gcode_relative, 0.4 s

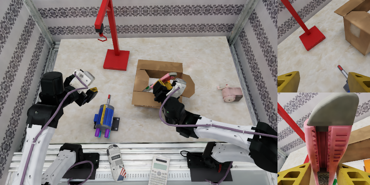R 281 -88 239, 98 14 -11, 6 -85 -53, 29. L 247 217 290, 74 -41 -53, -62 -73 -30, 56. Camera -169 3 956, 49 2 -87, 0 -100 -2

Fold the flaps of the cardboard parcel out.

T1 G91 G1 X1.1 Y13.0 Z5.6 A-0.3 B-0.1 C0.3 S0.0
T2 G91 G1 X0.0 Y0.0 Z0.0 A0.0 B0.0 C0.0 S57.0
